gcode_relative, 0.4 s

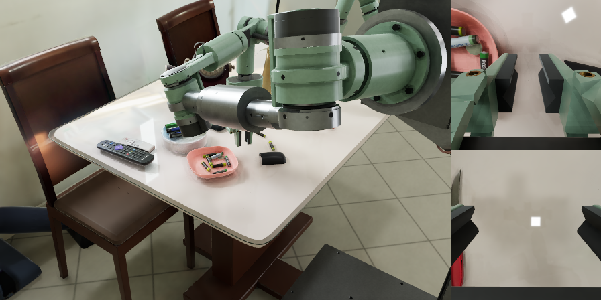R 401 -445 116, 26 1 -96, 1 -100 -1, 75. L 399 0 62, 0 0 -100, -54 -84 0, 19. Camera -232 934 777, 50 -67 -55, -80 -60 0

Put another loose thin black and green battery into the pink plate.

T2 G91 G1 X-34.3 Y-77.8 Z-3.7 A0.1 B0.0 C-8.9 S20.1
